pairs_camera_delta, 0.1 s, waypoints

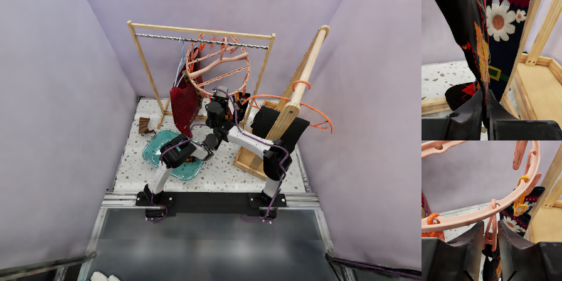R 74 -208 855, 35 -81 47, 93 27 -24, 17. L 105 -109 994, 45 -86 25, 86 34 -39, 5. Camera 973, 1 -49 -87

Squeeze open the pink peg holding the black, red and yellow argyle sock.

R: position x=-3 y=+0 z=+3 rotation rx=-0.5 ry=+0.5 rz=-0.8 grip=-17 | L: position x=-2 y=-6 z=-9 rotation rx=+1.3 ry=+1.5 rz=-1.0 grip=-5
